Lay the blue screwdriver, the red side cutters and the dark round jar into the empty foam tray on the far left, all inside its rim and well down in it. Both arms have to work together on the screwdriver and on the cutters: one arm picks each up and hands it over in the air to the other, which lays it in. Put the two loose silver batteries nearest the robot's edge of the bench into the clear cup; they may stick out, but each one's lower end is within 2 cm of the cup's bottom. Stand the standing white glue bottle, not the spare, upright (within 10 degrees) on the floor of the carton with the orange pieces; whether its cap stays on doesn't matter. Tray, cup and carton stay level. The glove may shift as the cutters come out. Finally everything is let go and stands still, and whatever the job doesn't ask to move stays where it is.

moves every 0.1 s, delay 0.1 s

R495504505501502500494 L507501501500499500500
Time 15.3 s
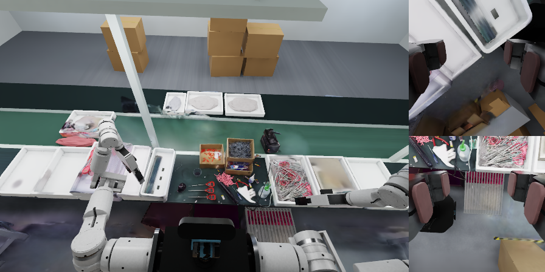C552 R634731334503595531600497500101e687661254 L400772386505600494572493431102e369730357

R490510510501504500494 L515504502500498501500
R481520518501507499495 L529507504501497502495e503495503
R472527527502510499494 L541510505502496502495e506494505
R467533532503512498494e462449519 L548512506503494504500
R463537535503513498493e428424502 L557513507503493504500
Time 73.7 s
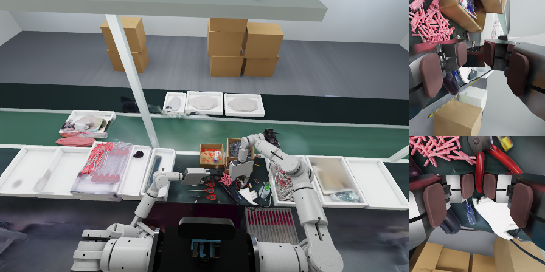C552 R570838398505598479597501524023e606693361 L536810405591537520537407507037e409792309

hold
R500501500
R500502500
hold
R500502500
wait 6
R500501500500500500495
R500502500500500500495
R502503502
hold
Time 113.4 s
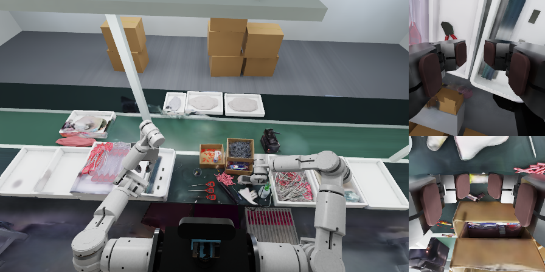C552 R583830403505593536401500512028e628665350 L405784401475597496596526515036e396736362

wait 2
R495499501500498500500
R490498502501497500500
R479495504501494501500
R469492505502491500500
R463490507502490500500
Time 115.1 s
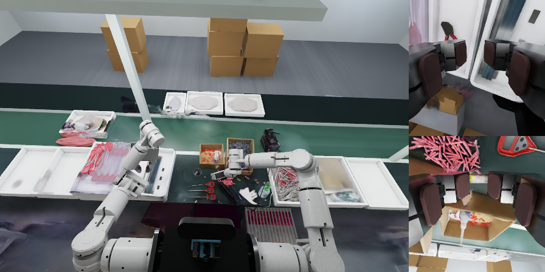C552 R529822416487590543404500471028e604671355 L405784401475597496596526515036e396736362

R455499508501495501500
R460501508501497500500
R461502507500497500500
R464503507
R466504507
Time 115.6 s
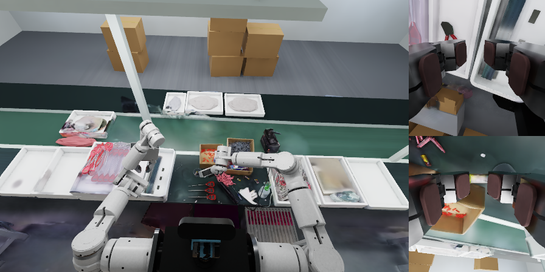C552 R507822421484589543407501464028e591679357 L405784401475597496596526515036e396736362

R469503506
R473502506
R481502504
R487502502
R494501501
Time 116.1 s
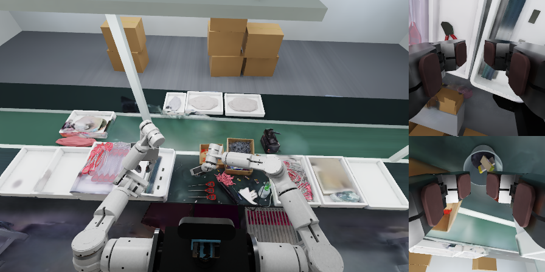C552 R493823425484589543407500464029e580686356 L405784401475597496596526515036e396736362

hold
hold
hold
hold
hold
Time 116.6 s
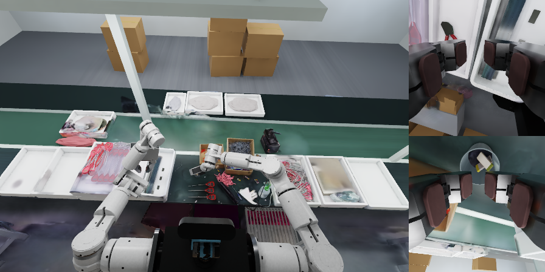C552 R493823425484589543407500464028e579687356 L405784401475597496596526515036e396736362

hold
R506497496499503500505
R511494493498506500506
R522488488495511499500
R532483482492515498500
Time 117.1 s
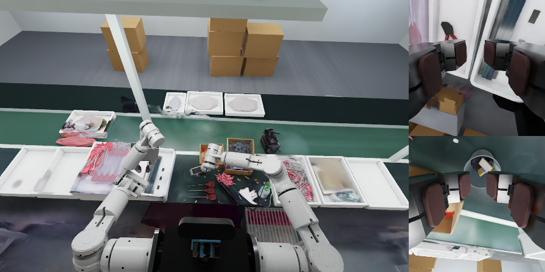C552 R496822422487590541404500470034e580685356 L405784401475597496596526515036e396735362

R540484478492520499500 Le492495501
R547486475491524500500 Le490494501
R552491473491526501500 L498500500
R553495473492528503500e528476498
R554496471493528503500e532476497 L502500500
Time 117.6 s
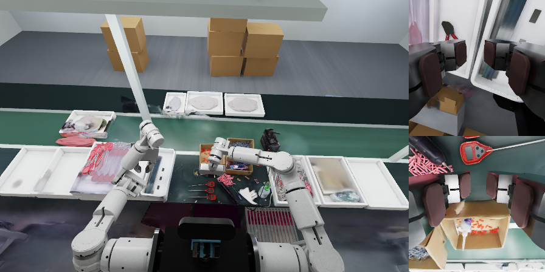C552 R520816407500596526401496515034e590675355 L405784401474597496595526515036e394734362

R558495473493528502500 L504500501500501499500
R556497472492528503500 L516501504500502494500e492494501
R556497472492529503500 L528502506501503490500e492494501
R556500472492528503500 L543502510502505485500
R555504474493527503500 L557503513502507480500
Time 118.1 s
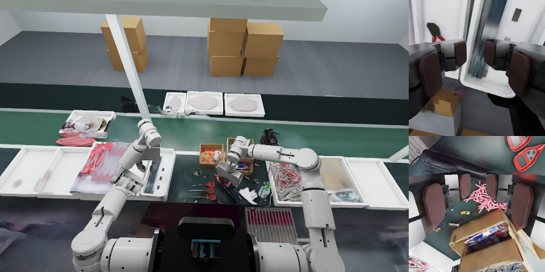C552 R552814388504600508427498568034e613667353 L417784404489599498599511510036e393734362

R550513477495523503500 L562504513502507478500
R544521479496519504500 L564504513501506478500
R533524484497514503500 L565506509501504478500
R524525490498510501500 L565507505501503478500
R512519494499505501500 L565509500500501479500
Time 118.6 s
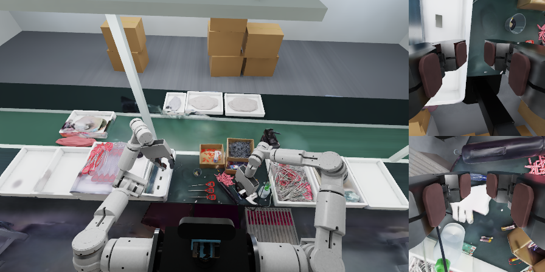C552 R571823379500600501452499588034e632667350 L449787410527596500596473500036e395741360

R504512497 L566510497500499480500
R501506499 L567511495500499480500
R501502499 L567511493500499480500
L566512491500499481500
L566513490499499481500
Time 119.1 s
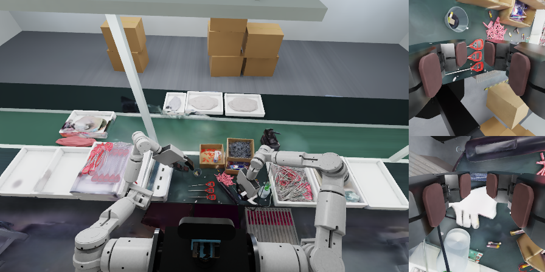C552 R572828378500600501454499589034e634670350 L485792409561579502579439500036e402761348

L565514483499498482500
L563515478500497484500
L562516472500497486500e508540452
L561518466499497487500e503538448
L554519465500497489500
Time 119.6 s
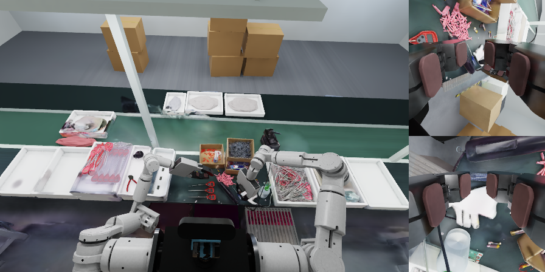C552 R572828378500600501454499589034e634670350 L519800400582557507557418503036e411781327

L550516468500497489500
L537509476499499492500e493516470
L523506482498499495500e481508487
L511502490
L505500492
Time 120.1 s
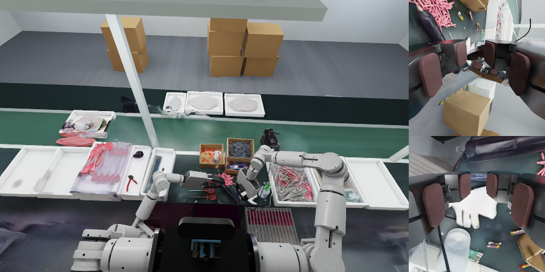C552 R572828377500600501454499589034e634670350 L537807389588546512546411505036e412792308

L503497495
L503497496
L503497496
L503497496
L501499498
hold
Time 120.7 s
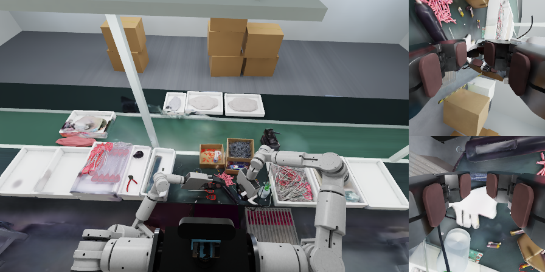C552 R572828377500600501454499589034e634670350 L537807388588546511545411505036e411792307

hold
hold
R500502500500500500484
R500505500500500500484
R500510500500500500495
R500513500
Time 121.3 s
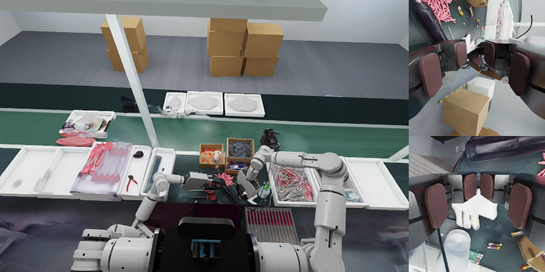C552 R572829377499600501454499589016e634671351 L537807388588546511545411505036e411792308

R500513500
R500512499
R500509499
R500506500
R500503500
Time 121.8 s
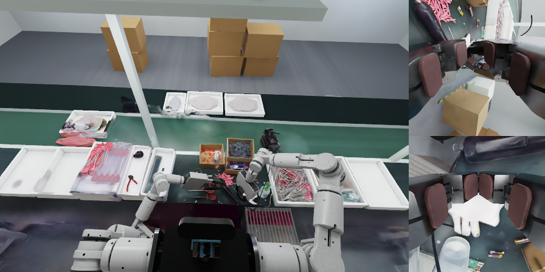C552 R572835377499600501454499589015e632674352 L537807388588546511545411505036e411792308

R499502500
R500502500
R500502500
hold
hold
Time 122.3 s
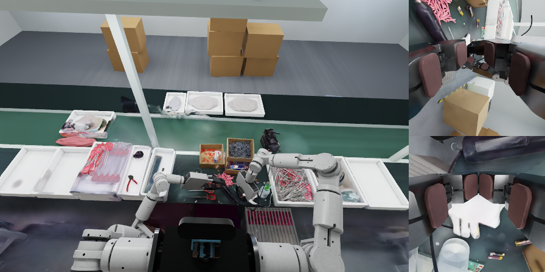C552 R572836377499600501454499589015e632675353 L537807388588546511545411505036e411792308

hold
hold
R500501500
hold
hold
hold
hold
hold
R500501500
R500502500
hold
hold
hold
hold
R500501500
R500502500
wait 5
R500502500
R500502500
hold
R500502500
R500502500
R500502500
R500502500
R500502500
R500502500
R500502499
R500502500
R500502500
R500502500
R500502500
R500502500
R501502499
R501501497
R502502496
R503501495
R504501493
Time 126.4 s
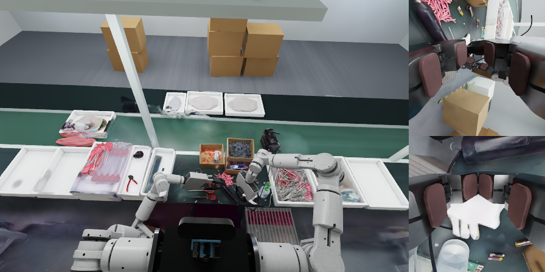C552 R572837377499600502454498589015e632675353 L537807388588546511545411505036e411792308

R505501492
R505501491
R505501492
R505501493
R504501494
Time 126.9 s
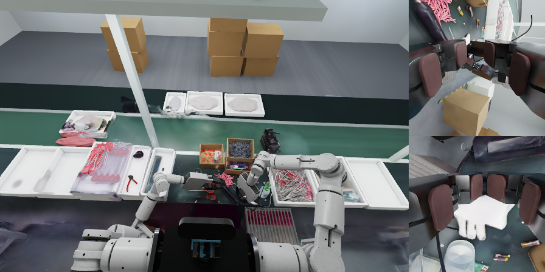C552 R574837374499600502454498589015e633673352 L537807388588546511545411505036e411792308

R502499497
R501495498500500500511
R500491499500500500511
R500484501500501500514
R500478500500502500510
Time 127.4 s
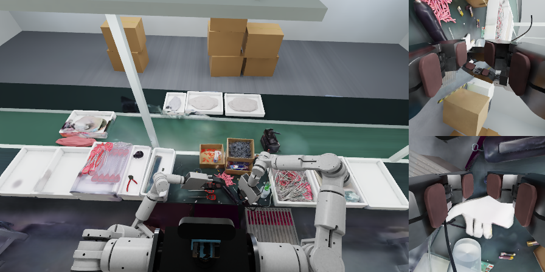C552 R576835371500600501455499589030e634671351 L537807388588546511545411505036e411792308

R500480500500509500500
R500484500500516500500
R501490499500524500500
R501496498500530500500
R502499498500532500500
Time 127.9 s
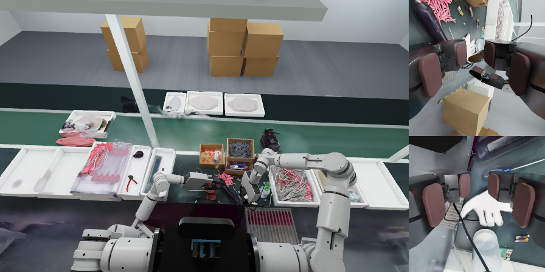C552 R576827371500600500485500599036e635665347 L537807388588546511545411505036e411792308

R502499498500533500500
R502499498500533499500
R502499498500533499500
R502500497500533500500e496493497
R502500497500533500500e497494497
